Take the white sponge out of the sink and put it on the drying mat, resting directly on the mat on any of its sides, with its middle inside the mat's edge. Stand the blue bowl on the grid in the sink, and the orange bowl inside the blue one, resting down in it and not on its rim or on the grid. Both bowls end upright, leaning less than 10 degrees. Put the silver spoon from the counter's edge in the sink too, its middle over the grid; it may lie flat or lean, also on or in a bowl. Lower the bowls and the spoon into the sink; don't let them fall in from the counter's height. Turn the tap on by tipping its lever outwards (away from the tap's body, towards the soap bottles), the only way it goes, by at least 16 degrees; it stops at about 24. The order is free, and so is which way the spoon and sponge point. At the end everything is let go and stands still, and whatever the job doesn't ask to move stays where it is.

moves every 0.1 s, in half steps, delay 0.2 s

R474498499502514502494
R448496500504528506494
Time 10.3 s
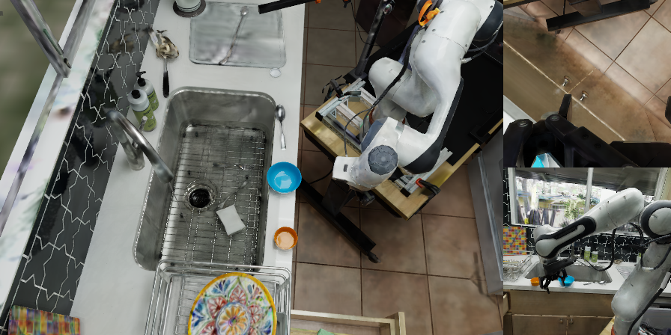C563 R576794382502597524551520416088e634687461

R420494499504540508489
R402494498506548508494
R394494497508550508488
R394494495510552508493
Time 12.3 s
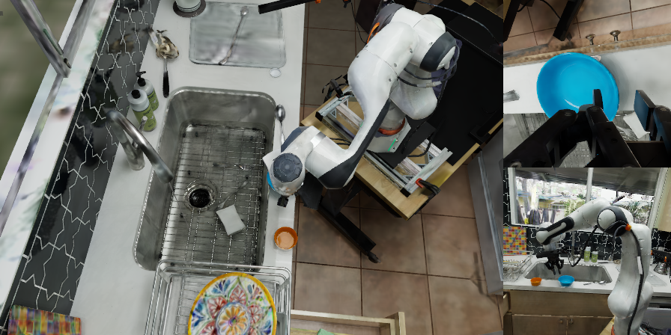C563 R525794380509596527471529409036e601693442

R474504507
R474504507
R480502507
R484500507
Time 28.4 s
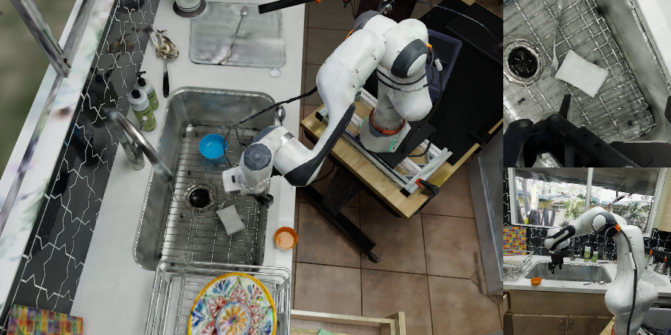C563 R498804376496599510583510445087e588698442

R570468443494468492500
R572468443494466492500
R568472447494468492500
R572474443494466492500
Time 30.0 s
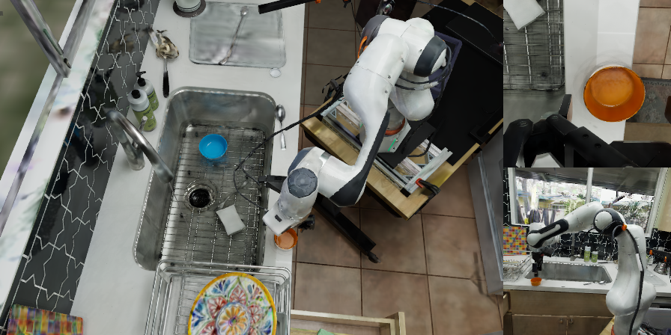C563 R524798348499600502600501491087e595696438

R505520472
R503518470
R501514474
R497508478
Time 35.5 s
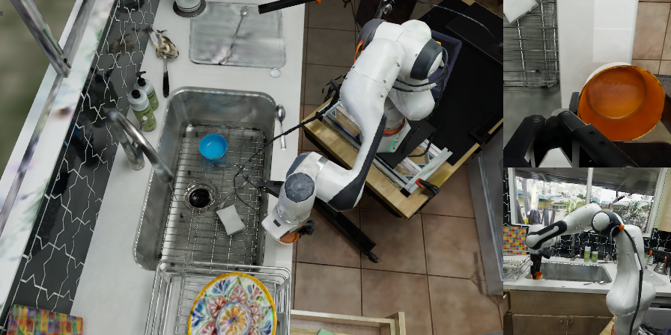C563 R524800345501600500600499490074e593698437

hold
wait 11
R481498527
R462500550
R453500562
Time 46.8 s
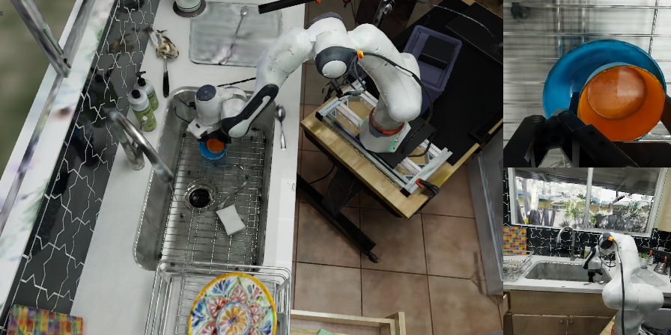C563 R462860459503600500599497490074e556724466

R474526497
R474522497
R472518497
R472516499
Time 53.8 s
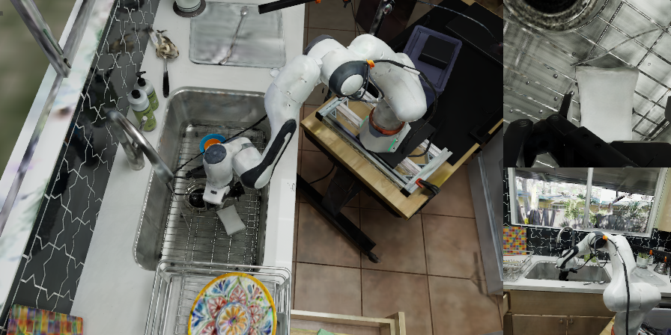C563 R475855387505600493590498543087e557725447

R503516470
R503514474
R503514476
R503514478
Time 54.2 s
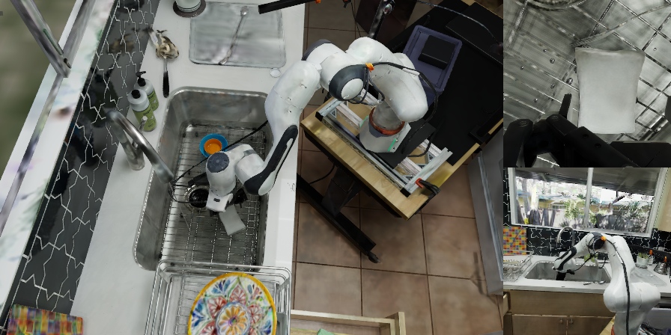C563 R477857384506600493590498544087e557727445

R503514478
R503514478
R501512480
R499508484
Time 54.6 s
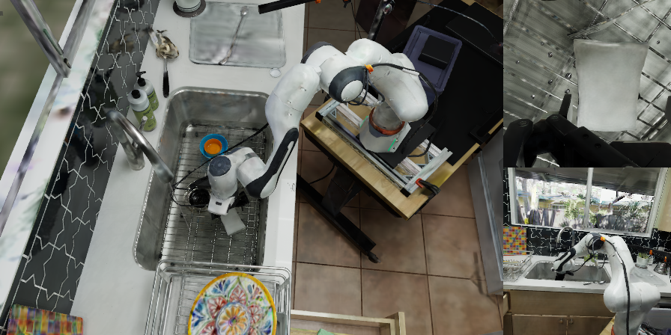C563 R479859382506600493590498544087e557728444

R495504488
R494502492
R494502492
R494502492
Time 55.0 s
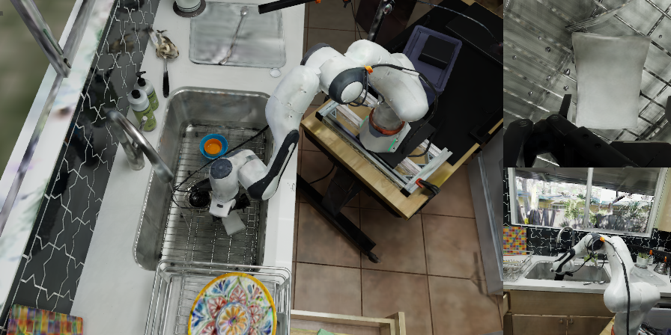C563 R479859381506600493590498544087e557728443

R496502494
R498502496
hold
hold
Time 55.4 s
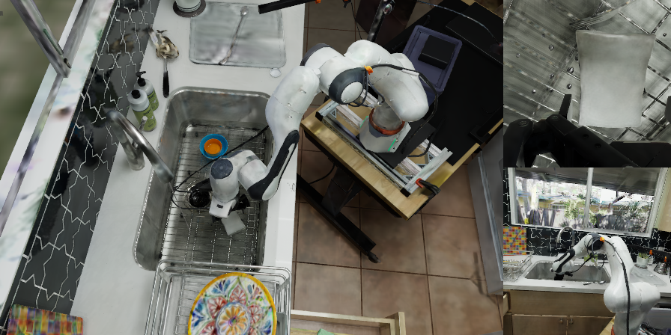C563 R479859380505600492590499544087e557728443

hold
hold
hold
hold
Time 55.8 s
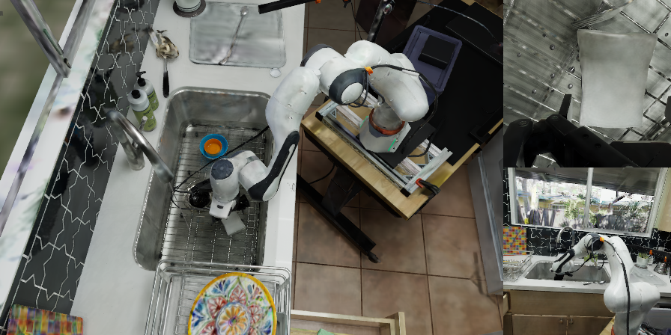C563 R478859380504600492590500544087e557728442

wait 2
R496510504512498501500
R492522508522498501500
R494522506520498501500
R498524500514498497500
R500526502508500496500
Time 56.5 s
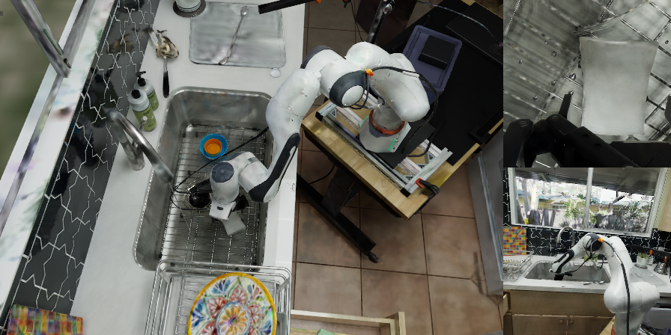C563 R477862380502600499590499545087e557730440

R500524508504500496500
R500524510
R502520508
R502520504
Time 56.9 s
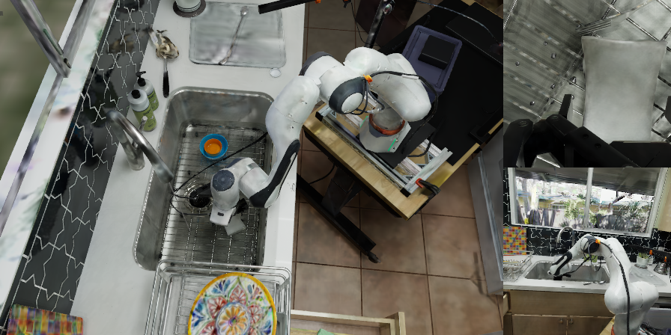C563 R477865381502600501589497545087e556732437

R502520502
R502520502
R500514502
R500510500
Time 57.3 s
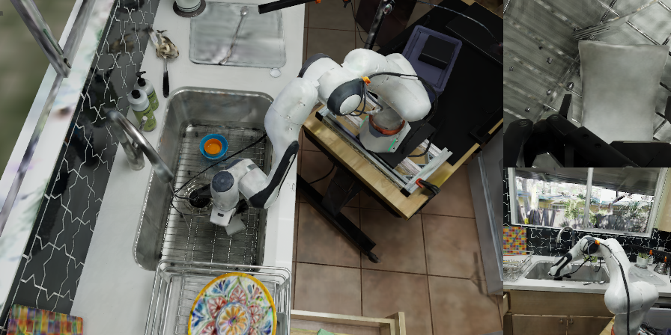C563 R478867381503600501589497545087e555734437

R498506500
hold
hold
hold
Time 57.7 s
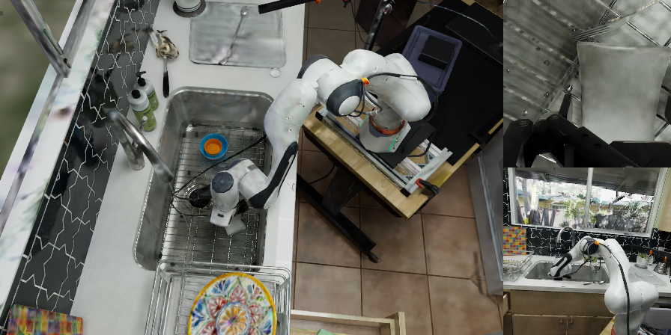C563 R477868381503600501589496545087e555734437

hold
hold
hold
hold
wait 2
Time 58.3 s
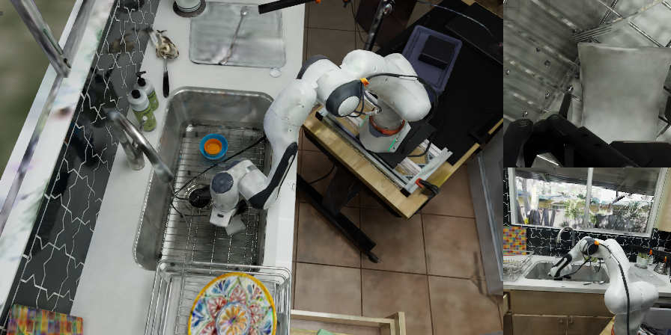C563 R477868381503600501589496545087e555735437

R502498500500500500460
R502498500500500500460
R502498500500500500460
R502498500500500500460
R502498500500500500460
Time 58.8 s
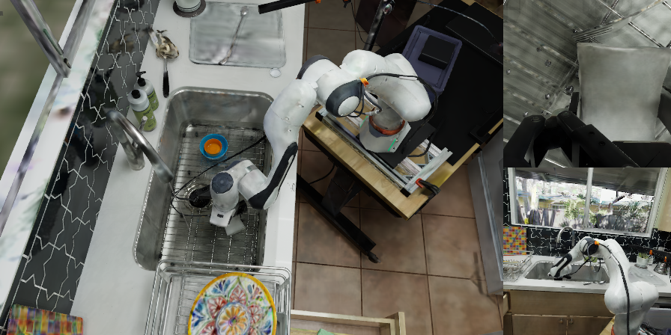C563 R477868381503600501589496545068e555735437

R502498500500500500460
R502498500500500500460
hold
hold
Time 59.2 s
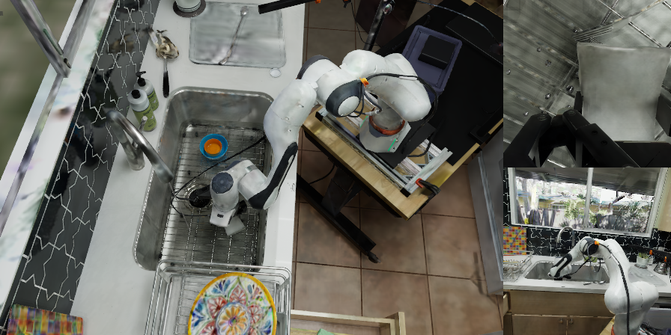C563 R477868381503600501589497545068e556734437

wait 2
R502474500
R504450498
R505412514502502500490
R507382532
R511372576508512496490
R517376611512520495490
R522386635514526495490
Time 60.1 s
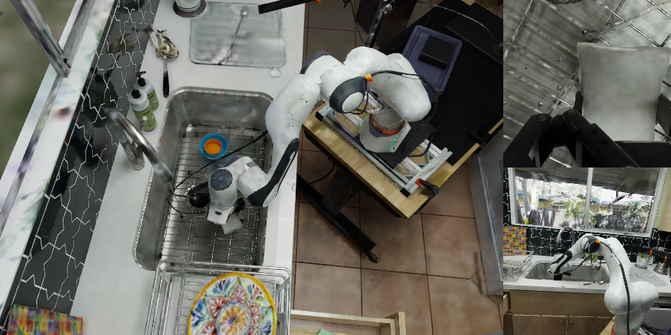C563 R474856382501600503590498544068e558728439

R524396643516530495490
R526400643516530495490
R528400639516532495490
R526400635514532495490
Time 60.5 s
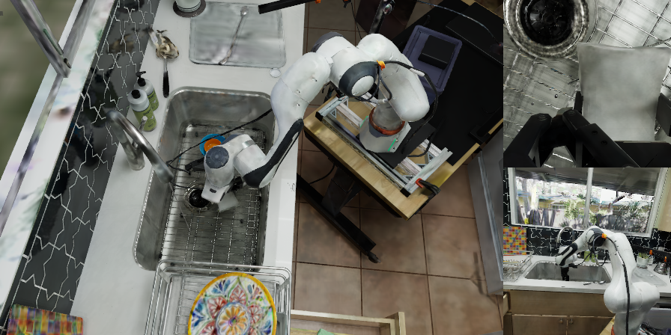C563 R473839405502599513595495529068e565716445

R526400633514532495490
R522404633514530497490
R520410633514530497490
R517424619512528497490
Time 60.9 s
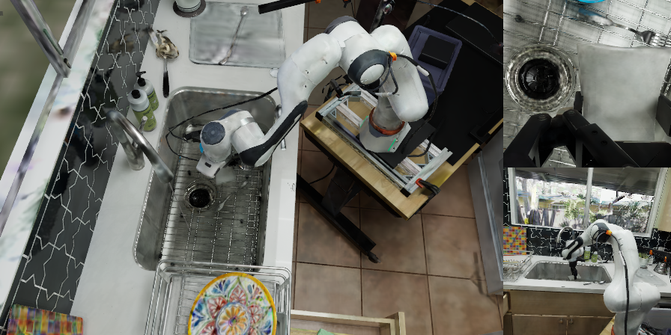C563 R472825425504598521599493514068e571709450

R515438607510524498490
R512448596510520498490
R513464568506514498490
R509468568508514498490
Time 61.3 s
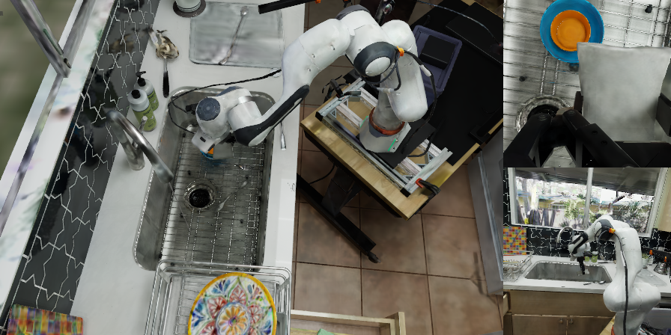C563 R472816441507596526600493501068e575705453

R505466572508514498490
R500462584510516498490
R497466570508514498490
R493466572508514498490
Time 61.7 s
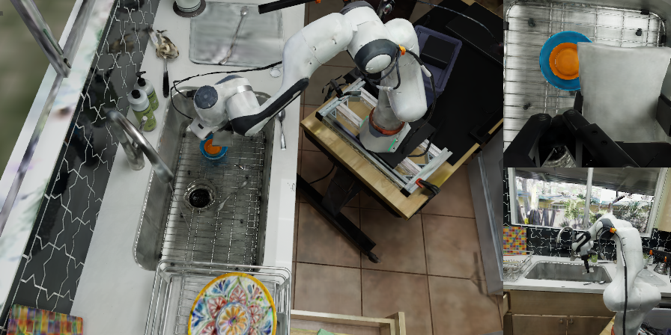C563 R472812452508595530600493493068e576704455

R491466576508516498490
R488466585508516498490
R489472569506514498490
R485478571506514498490
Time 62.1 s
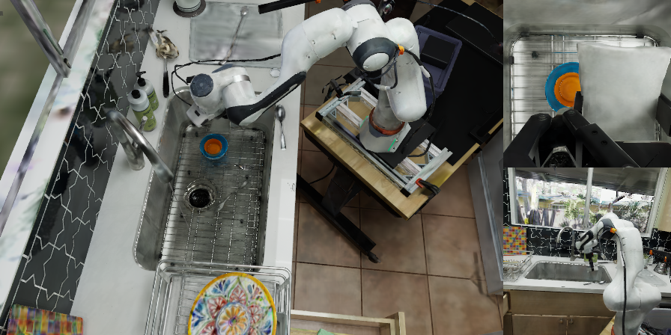C563 R470808462510594533599494486068e576704456

R481482575508514498490
R478482583510516498490
R479490567508514498490
R475492569508514496490
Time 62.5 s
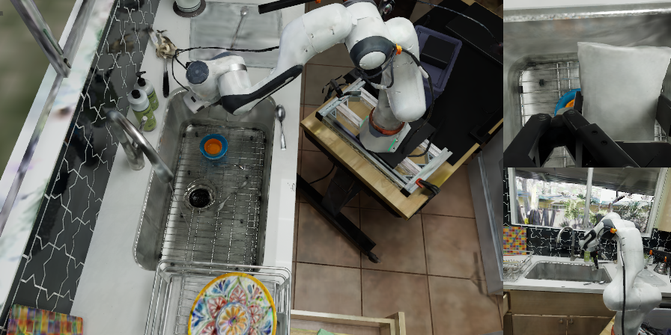C563 R468803475512592537597496478068e574704458

R473494573508516496490
R470494585508518498490
R473496569506514498490
R471498573506514498490
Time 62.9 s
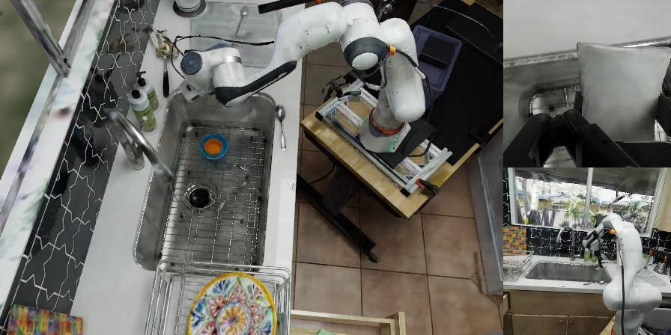C563 R466802485515591540596497471068e572706460

R469498575508514498490
R466498584508516498490
R471500567506514496490
R471504571506514496490
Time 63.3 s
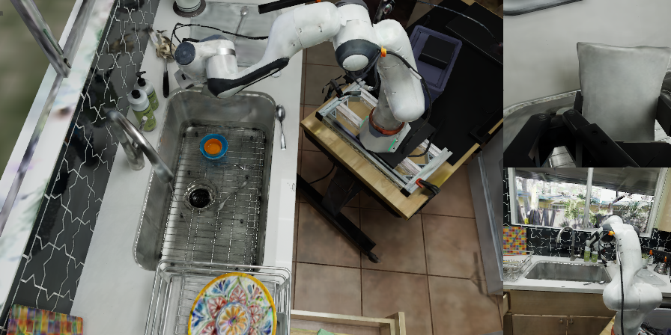C563 R463800498518589543593499463068e567711462

R469504575506514496490
R468504585506514498490
R471504569504510498490
R471508573502506498490
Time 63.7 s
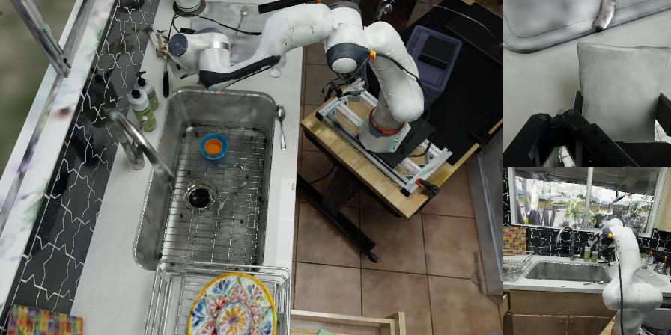C563 R460800508521587544591500457068e563715465

R473508577
R472508587
R477508573498498494490
R479512575498496494490
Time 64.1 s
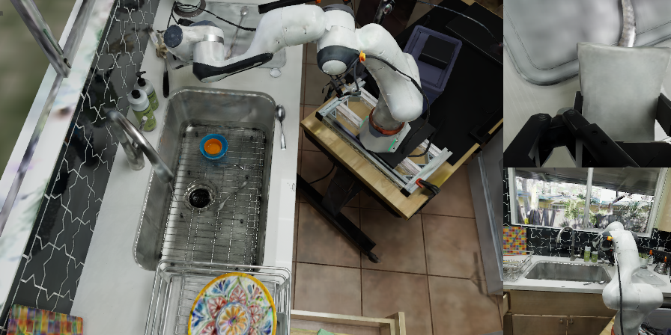C563 R457800519521586546589502454068e559720468

R479516569496496494490
R481516565496496494490
R482516559496496496490
R484514545496496496490
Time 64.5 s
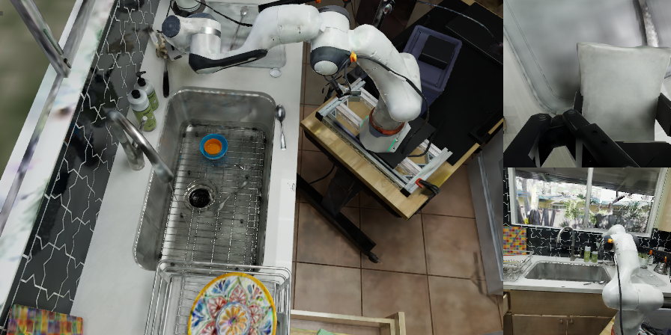C563 R455801531522586546588502453068e556726473

R487520533494496496490
R489522522494496496490
R493526516494496496490
R495526512494496496490
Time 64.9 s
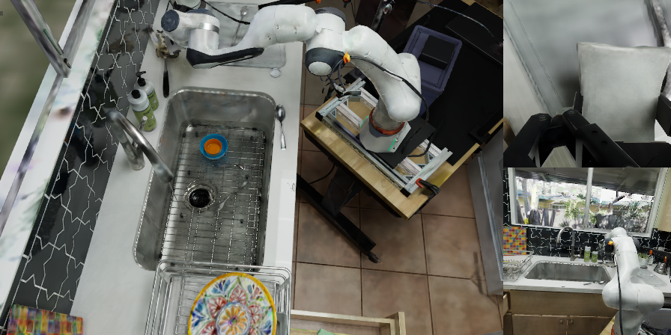C563 R454803537522586546588502453068e554730475

R495526512494496496490
R495524514494494496490
R493524514494494496490
R493520512494494498490
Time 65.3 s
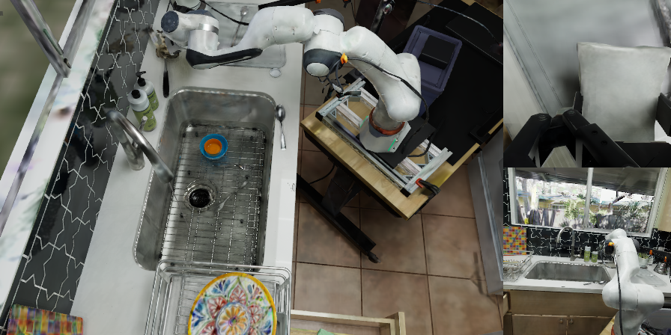C563 R454805538523586546588502453068e554731476

R490516510494494498490
R490514506494494498490
R490512506494494498490
R492512504494496498490
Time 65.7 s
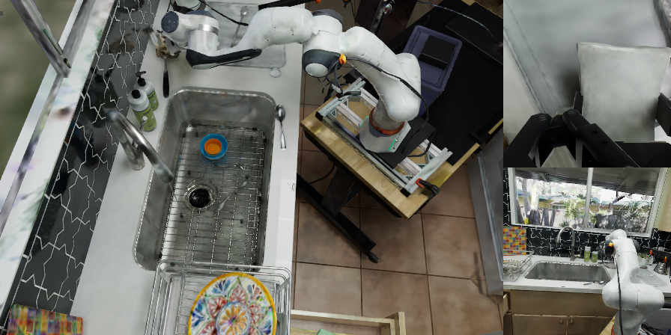C563 R454806539524585546588501453068e553733477

R492512504494496498490
R494512502494496498490
R498510500
R500508498
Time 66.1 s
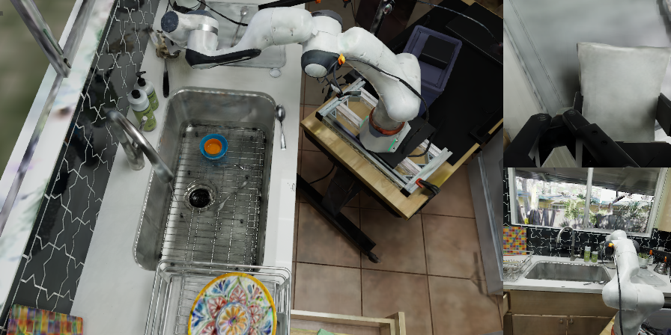C563 R453807540523586546589500455068e553734477

R502506496
R502506496
R502506496
R502506496
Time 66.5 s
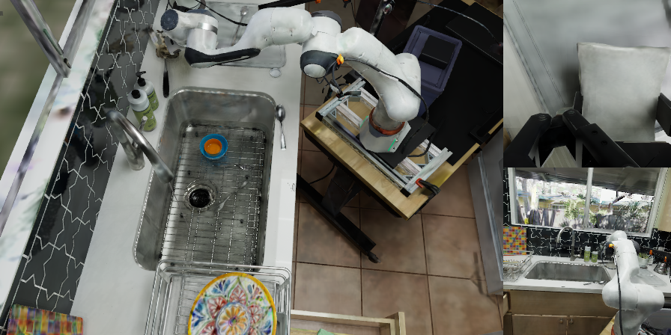C563 R453807540523586545590499456068e552735478

R502506496500502500520
R502506496500502500520
R502504496500502500520
R500502498500500500514
